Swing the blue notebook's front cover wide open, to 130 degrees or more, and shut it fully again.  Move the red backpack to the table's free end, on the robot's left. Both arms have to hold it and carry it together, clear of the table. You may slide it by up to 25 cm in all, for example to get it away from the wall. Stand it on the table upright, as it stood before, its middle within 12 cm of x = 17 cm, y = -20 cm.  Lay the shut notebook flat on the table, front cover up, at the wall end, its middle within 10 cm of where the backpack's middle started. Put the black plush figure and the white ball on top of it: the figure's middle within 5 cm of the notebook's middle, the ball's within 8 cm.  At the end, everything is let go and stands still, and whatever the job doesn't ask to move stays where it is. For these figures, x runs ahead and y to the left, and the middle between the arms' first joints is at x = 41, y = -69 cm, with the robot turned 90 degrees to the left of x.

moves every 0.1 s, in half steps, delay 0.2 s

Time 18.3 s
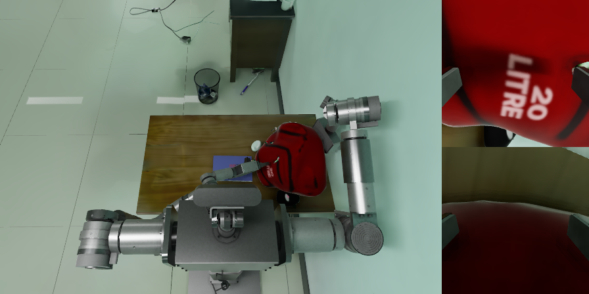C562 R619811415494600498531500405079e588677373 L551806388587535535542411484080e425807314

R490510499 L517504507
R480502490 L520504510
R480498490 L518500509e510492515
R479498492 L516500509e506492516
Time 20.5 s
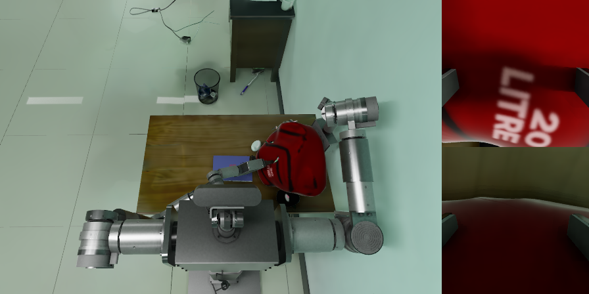C562 R617812415494600498529500404079e588677373 L555806391586537535544411485080e429804319

R492446500500500506500 L506438502
R492448500 L506440502e511486526
R492454498498498506500 L504446501e507486527
R490468499 L501464502
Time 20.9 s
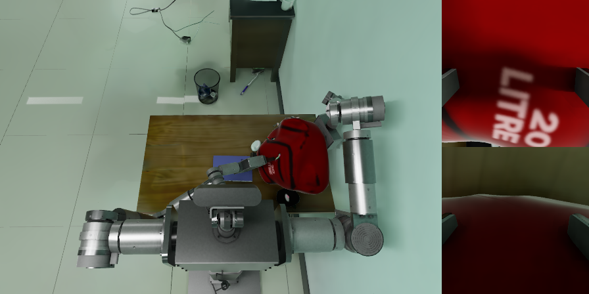C562 R618801415491600498529501404079e589672371 L555796391586536535543411485080e431803321

R492480500 L503476503
R492492498 L502488501
R490498497 L502494501
R490500497 L502496499
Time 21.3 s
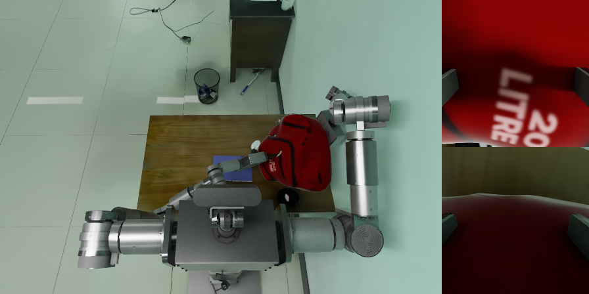C562 R618797415489599497529501404079e589669369 L556791392586536535543411485080e431801324

R490500497
R490502497 L502496501
R490502497
R492500498
R492500498
R490502497
R490502497
R491502495
R491502495
R490500497
R484500498 L496496499
R480502496499500504500 L489496501
R466500497 L477498502
R454500495498500506500 L466500503502504501500
R439500495497500510500 L451500505e452506516
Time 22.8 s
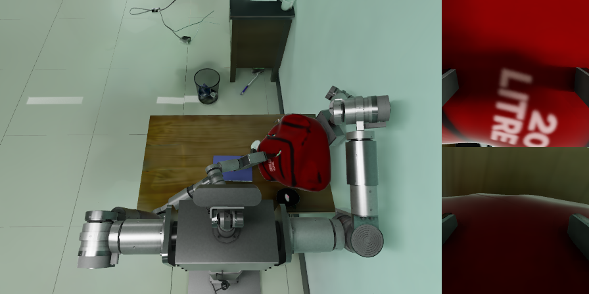C562 R615797415488599497529501404079e589669369 L553790392586536535543411485080e428802325

R430500497497502510500 L440500508
R420500496497502510500 L429502509502504501500
R412498494497502512500 L423502509
R402498495496502513500 L410502510501506502500
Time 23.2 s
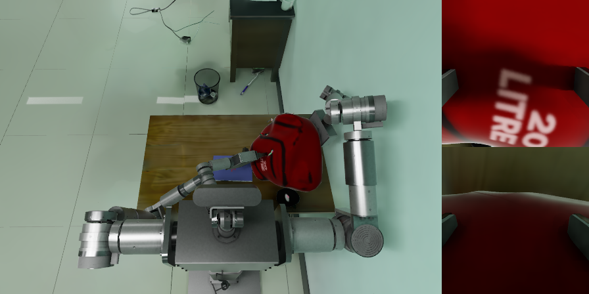C562 R604797416483598496527501404079e586669369 L542790393587536533542411484080e417802328

R395500495496502513500 L404502510501506502500
R388498493496504513500 L396500514504504501500e425506487
R384498492496504515500 L393502511504506501500e422504480
R379498495496502515500 L387502512
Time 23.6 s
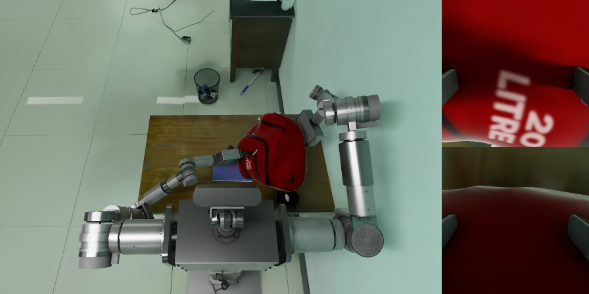C562 R585797416473596495524501403079e581669368 L522790395588536531542411482080e398802330

R373498495496504515500 L382502512502504501500
R369498494497504518500e483498495 L378502513501506502500
R369498492497504518500e488500499 L375504515503506503500
R365496493497504518500 L373502514504506501500
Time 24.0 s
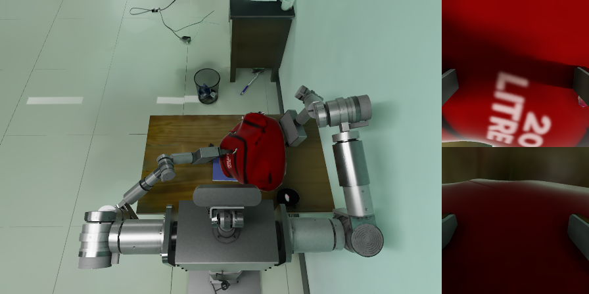C562 R563797415463593493521501402079e575670367 L499790397590536527541411482081e377798328

R365498493495504517500 L374504512504506501500
R365498491495504517500 L373504514503506503500
R367500492497504518500e482514503 L374502512501506502500
R369498492497504518500e486516506 L378500513502506501500e429456465
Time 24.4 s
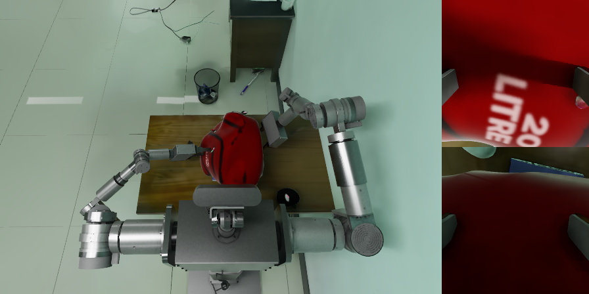C562 R538797415452587493517501401079e572672367 L474790399591536523540411479081e353787326

R369496492497504518500 L380502512504506501500e446468462
R377500492498504516500 L389500510
R380500491498504516500 L392502509502504501500
R388514491498504516500e487538515 L398516507502506501500
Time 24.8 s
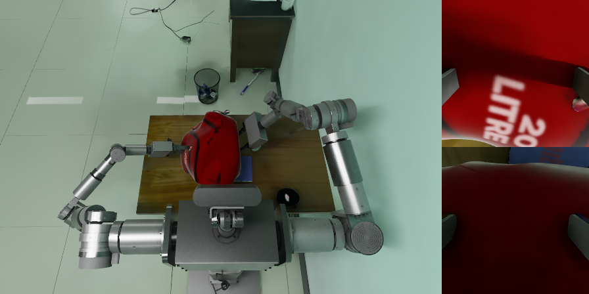C562 R513797415442581494513502401079e568676369 L449790402591536520540411477081e339778321

R394530493496504515500e492552521 L404528508502506499500
R403542491496502515500 L415540505502506499500e502510478
R409548491498502514500 L422548503e509516484
R420548490497502512500 L437544503503504497500
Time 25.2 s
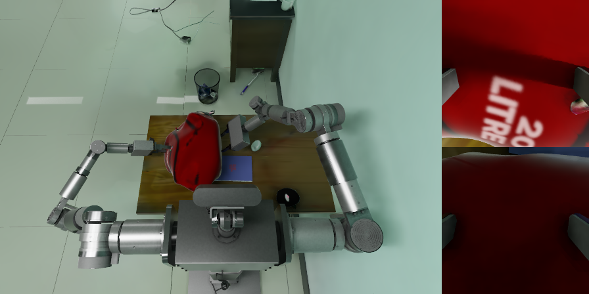C562 R492802415433574495509502400079e564685371 L428795404591538516541412476081e334775317

R428544490497502510500 L444540501501504496500
R440534491498502508500e497550512 L454530500
R451524490498502508500e503542511 L465520500503504497500
R461512491498500506500 L478512498504506499500
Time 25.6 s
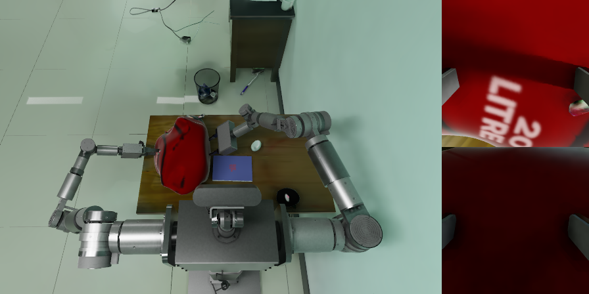C562 R479812415429570496507501400079e561696373 L415804406592537515540411476081e335775315

R473506492499500504500 L488506497504504499500
R483502495e507512506 L498504493505504497500
R489504495 L502506492505504497500
R501502496 L496504491
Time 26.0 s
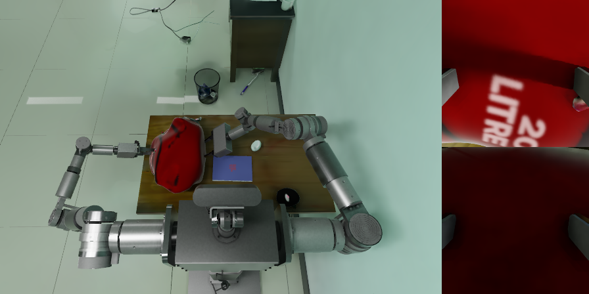C562 R475814415427569497505501400079e561701375 L411805406592537515540411476081e335775316

R513502499 L489500488
R530502504 L471498486
R547506509 L457494484
R544510492500502494500e538486513 L452486484e494498486
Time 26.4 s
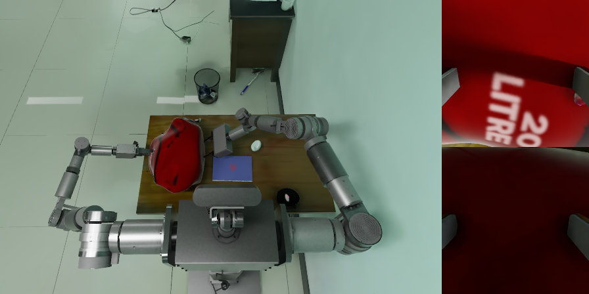C562 R476814414426567495507501400079e564701376 L408806405592536513538411475081e334774315

R533514470501504488500e524472505 L452478486e493496488
R524512451499504487490 L453474489
R532516445501504484490 L453472489
R535518443501504484490 L475484493
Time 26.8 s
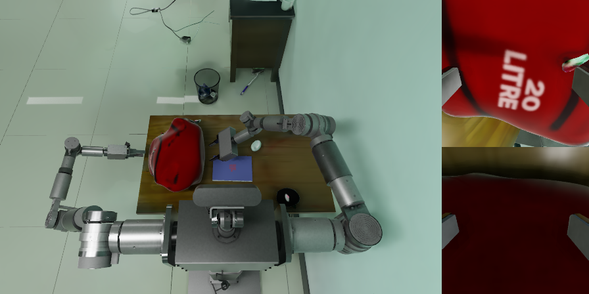C562 R484818408431572497505500400074e568697377 L398803403592536513539411475081e332772314

R533516441499504483493 L495494495
R530516446501504484493 L504498493
R526514453502502486495e500478494 L504498493
R513506475500502494500e506492500 L504498495
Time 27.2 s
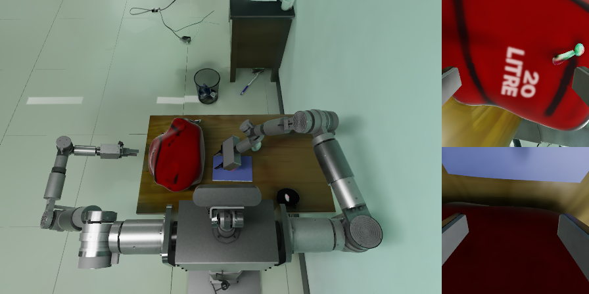C562 R491822397440580500501500400062e567691375 L393801403592537514539411475081e330770313

R500498492 L504498495
L503498497
hold
hold
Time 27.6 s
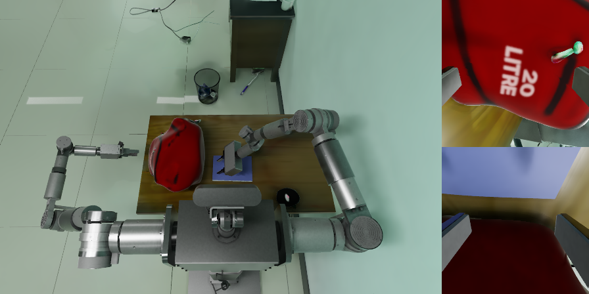C562 R493823393443582500501500400061e567689374 L394800402592536513539412474081e330770313

hold
R489510501
R478520504501502498500
R459536505499502498507
R448546506499502496507
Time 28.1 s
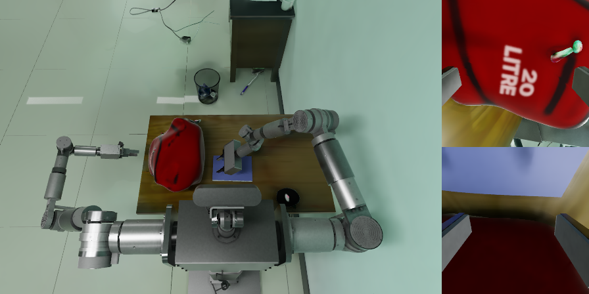C562 R491824395443582501500501400061e564691374 L394800402592536513538412473081e330771313

R456548502501500496505
R465542498e475546499
R482534497e496538507
R495528496
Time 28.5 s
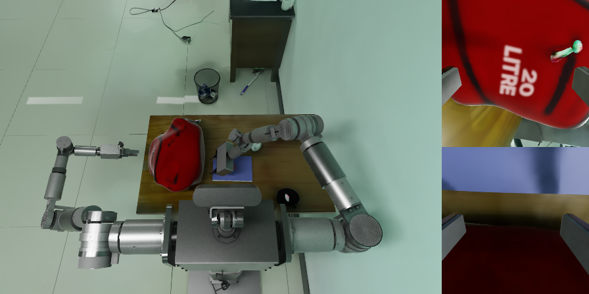C562 R483833397445584502499502400070e556698372 L394800402592536513538412473081e330771313

R501518498
R501510498
R505504497
R509502498
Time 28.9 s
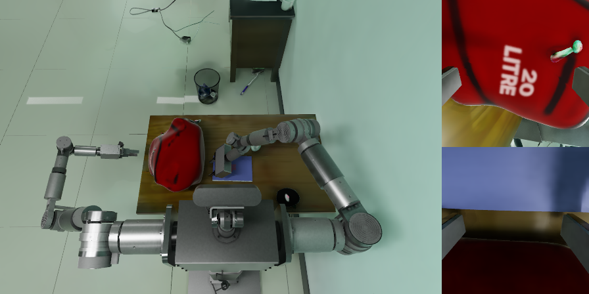C562 R482836396445583501498501400070e556703373 L394800402592536513538412473081e330771313

R521500500499502498500
R529500500500502494500
R544500500499500489500
R554500501500498485500
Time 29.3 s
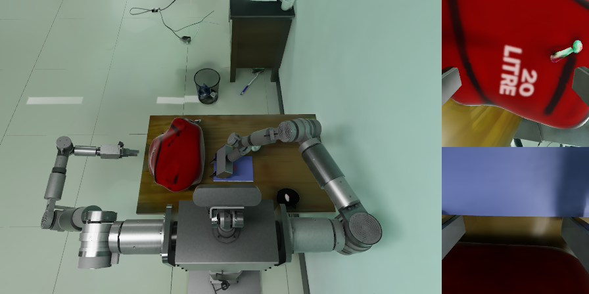C562 R485837396446584501498500400070e557702373 L394800402592536513538412473081e330771313

R558502502500498485500
R556500501500498485500
R558500502500498485500
R558500500500498485500
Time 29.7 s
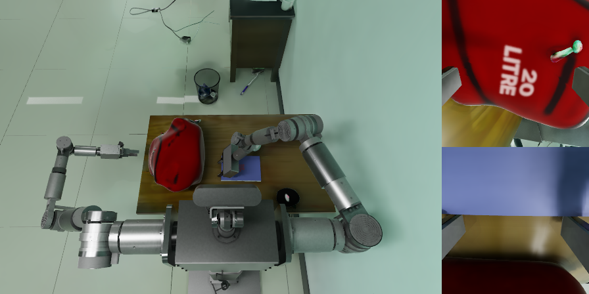C562 R497837396455589501498500400070e555697371 L394800402592536513538412473081e330771313

R558502500500500485500
R556502501502500486500
R556500501502498486500
R556500499500498485500
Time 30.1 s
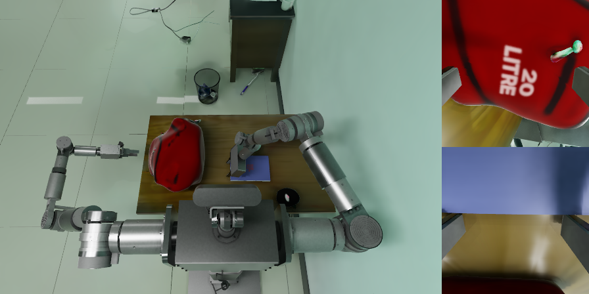C562 R509837396464593501499500400070e553693369 L394800402592536513538412473081e330771313

R558502500500498485500
R558500502500498485500
R558500500500498492500
R556500499
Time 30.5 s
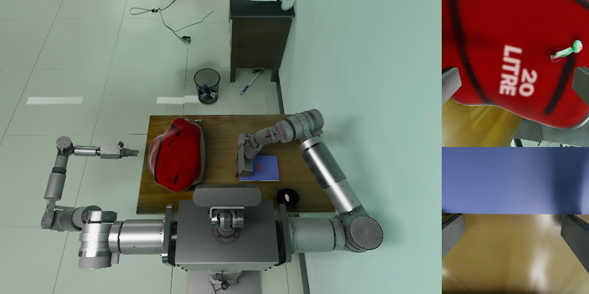C562 R521838396474597500501500400070e553690368 L394800402592536513538412473081e330771313

R560500500
R560500500
R560500500
R560500500
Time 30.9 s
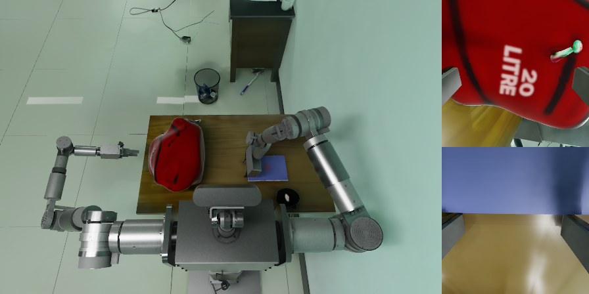C562 R532838396475597500502500400070e559689370 L394800402592536513538412473081e330771313

R549500502e530494511
R544500500500500500500e523496507
R533500501
R523500500
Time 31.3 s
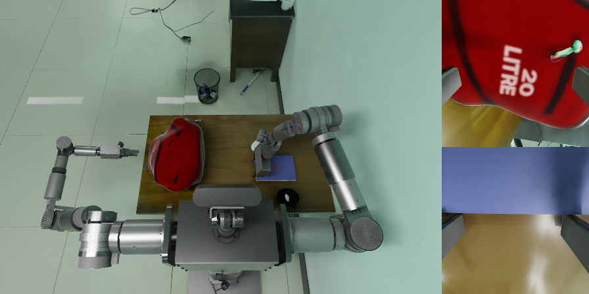C562 R542838396475597500502500400070e566687373 L394800402592536513538412473081e330771313

R510492501
R500484500
R514466502501500498500
R531450500
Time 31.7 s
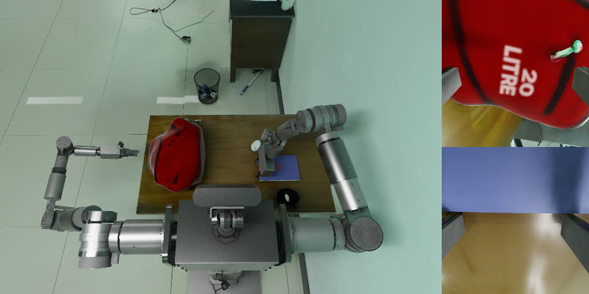C562 R545836396475597500502501400070e569685373 L394800402592536513538412473081e330771313

R549440503501500496500
R563436505500500494500
R554448507
R540460507
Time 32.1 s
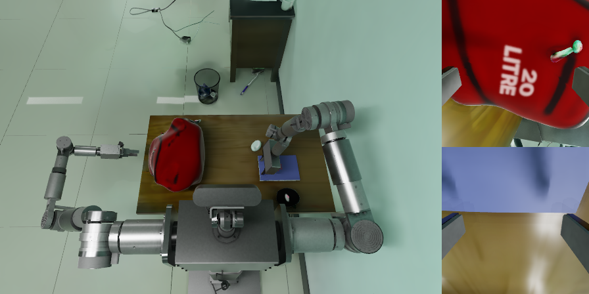C562 R554825395478598499502500400070e571676370 L394800402592536513538412473081e330771313

R520480502
R506494502e495494495
Re490500497
hold
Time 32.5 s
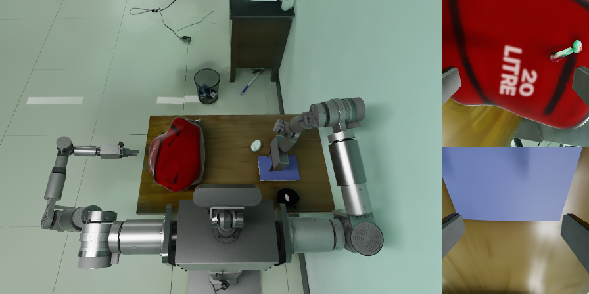C562 R559820396479598500501500400070e573671368 L394800402592536513538412473081e330771313

hold
hold
R513504485494506498500e494504500
R546516447481522495500e489512503
R581522406465540492500e486526506
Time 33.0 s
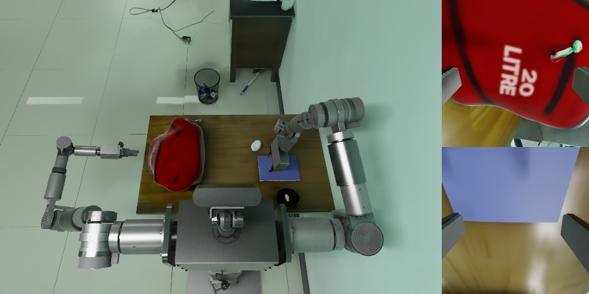C562 R560821395479598499500499400070e572672368 L394800402592536513538412473081e330771313

R599516385457554492500e481536509
R598504388457564492500e480542511
R584490409462568494500e481542509
R563482439472562496500e485540508
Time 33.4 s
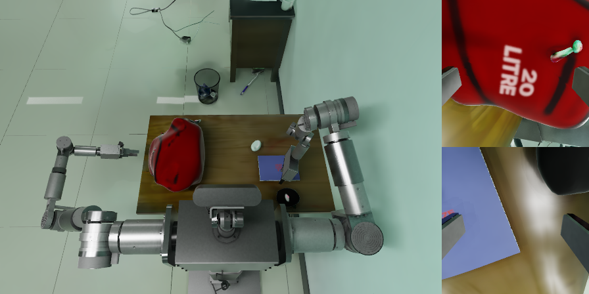C562 R578823373478595478462471412070e569677369 L394800402592536513538412473081e330771313

R545482467482550497500e488532507
R527488485490530497500e493520504
R514496496496510499500e496508501
hold
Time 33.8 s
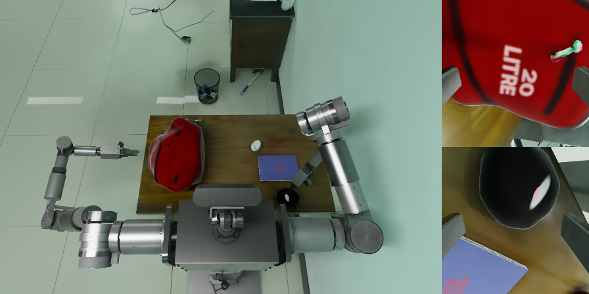C562 R587819364470592473434460437070e567683371 L394800402592536513538412473081e330771313

hold
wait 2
R500516500
R502532501
R502548501
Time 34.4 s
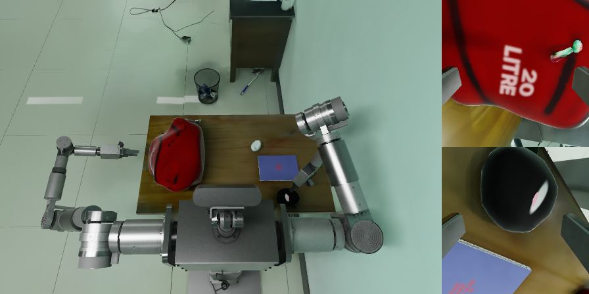C562 R587820364470591472433459438070e568686372 L394800402592536513538412473081e330771313

R502556501501500498500e539526524
R499544496500498500495e542514520
R492526498499500504495
R497516497494502507491
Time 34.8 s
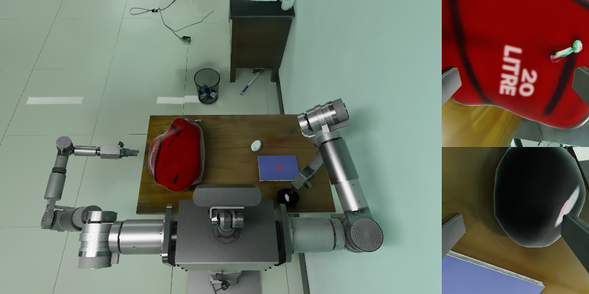C562 R588830364471592473433460437067e571691375 L394800402592536513538412473081e330771313

R495508495491500510492
R494504492488500513488e547518517
R494502492485500517490e553524517
R493502496482502520489
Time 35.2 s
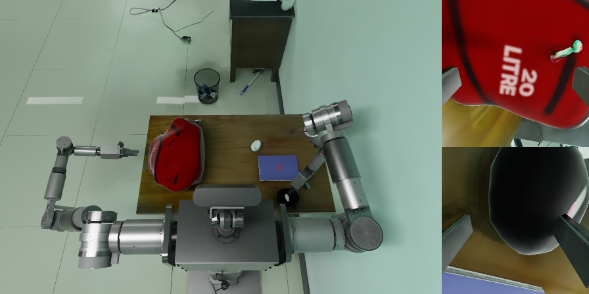C562 R587832363466588467437452439053e578695378 L394800402592536513538412473081e330771313

R495504495479502521492
R498504493482502520489
R499504496485500517491
R499504498491500510485
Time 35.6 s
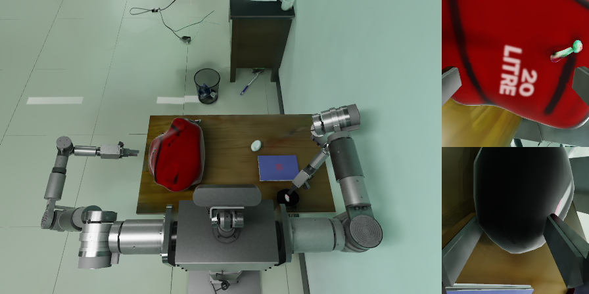C562 R585832362453576456445435448040e587702381 L394800402592536513538412473081e330771313

R501504498497500503487
R502496499500500500485
R500492500500500500485
R499474502500500500485
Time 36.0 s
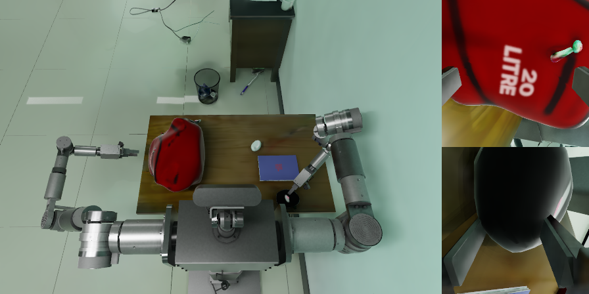C562 R585832362450572453448431450038e590705382 L394800402592536513538412473081e330771313

R499456502
R499460502
R499470502
R501484502
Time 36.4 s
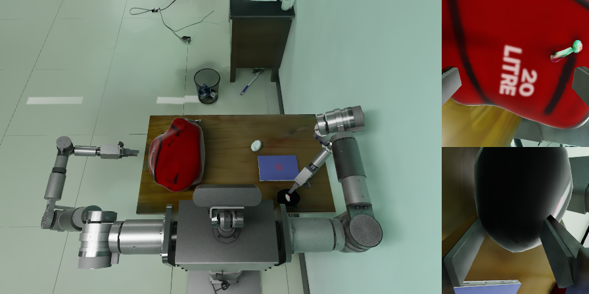C562 R584826361449572453448431450038e590702381 L394800402592536513538412473081e330771313

R501494502
hold
hold
hold
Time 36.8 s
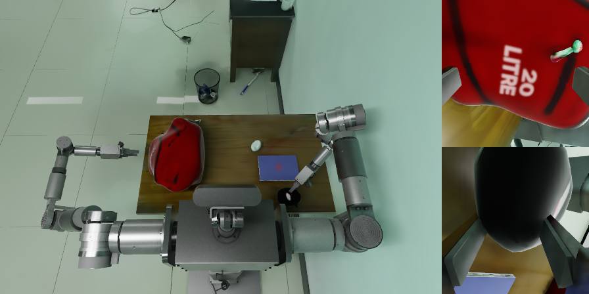C562 R584823362449572453448431450037e589699381 L394800402592536513538412473081e330771313

R496500515
R491500531500502500490
R483502560500504500490
R477502581
R477504589502502501490
R477504589502504501490
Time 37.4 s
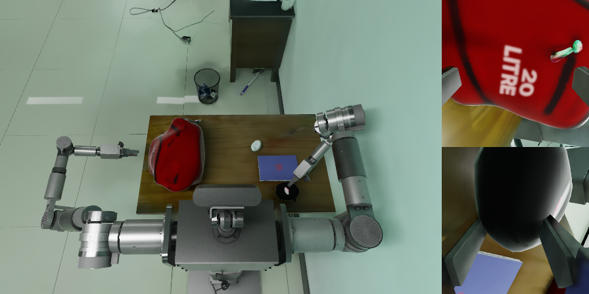C562 R582823373449572454446431452037e589701381 L394800402592536513538412473081e330771313

R477504589500504500490
R475504589500504500490
R478508577
R483512566502502501490
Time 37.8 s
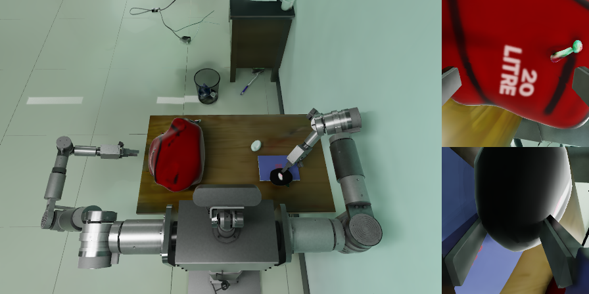C562 R576823392448573455444431454037e590708382 L394800402592536513538412473081e330771313

R492522537
R499528512
R499528502
R498524499
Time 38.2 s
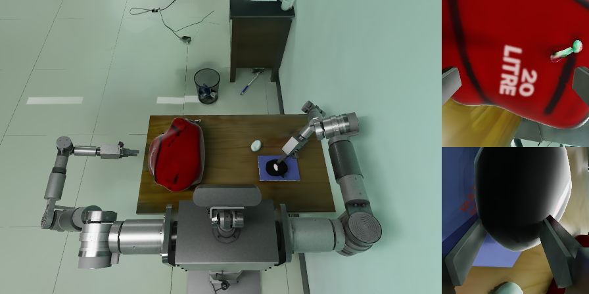C562 R574827401447573457444432453037e591716383 L394800402592536513538412473081e330771313

R499514498499500502514
R499504498
R501498498501502498510
R502494501501500496500
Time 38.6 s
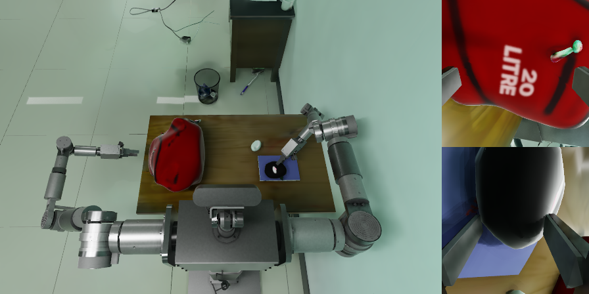C562 R574830401447572456444431454050e592718383 L394800402592536513538412473081e330771313

R510480509507500491509
R516470517513500485508
R515446519515498485509
R510428517514494487507
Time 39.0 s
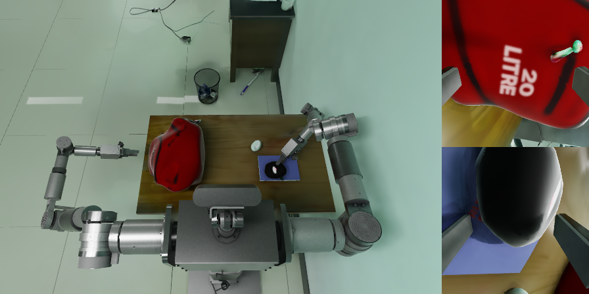C562 R575827402451577460439436452061e589712382 L394800402592536513538412473081e330771313

R490440526521474493505
R472458534528456497500
R458476538531444500500
R452486538531436502500
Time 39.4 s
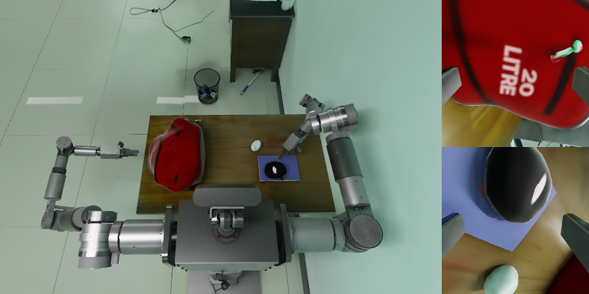C562 R574816407461585465447448433071e580700379 L394800402592536513538412473081e330771313

R449490540530434504500
R447492539532436505500
R447498539532436505500
R447502539531436502500
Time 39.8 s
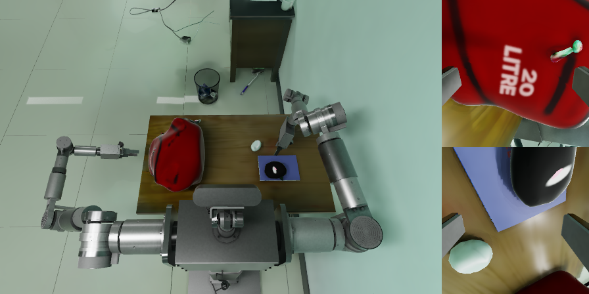C562 R566814415475592471488467406071e570697376 L394800402592536513538412473081e330771313

R448510537531436502505e469488485
R446512537532434505505e475488487
R444510536531436507500
R448512535530438504500
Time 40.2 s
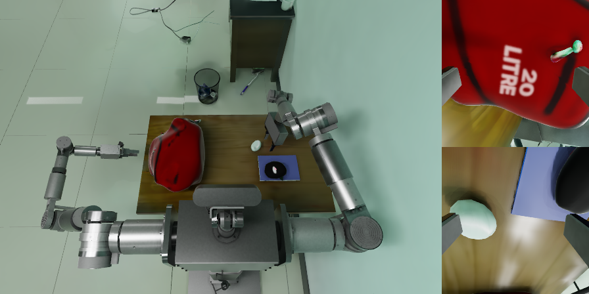C562 R556816424484597484536491407075e562695373 L394800402592536513538412473081e330771313

R459510526522454502500
R473506515514470502500
R488502507506486502500
hold
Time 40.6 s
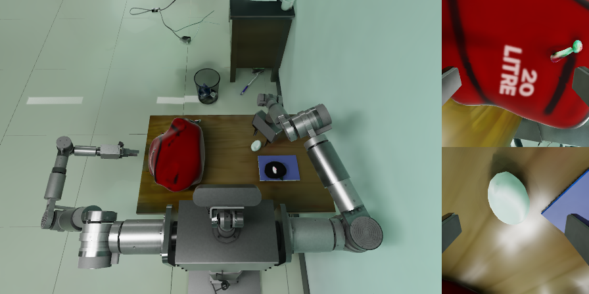C562 R548817431485599495567506426075e558695371 L394800402592536513538412473081e330771313

hold
hold
R500516500500494500500
R498532501500488500500
R496554501500482500500
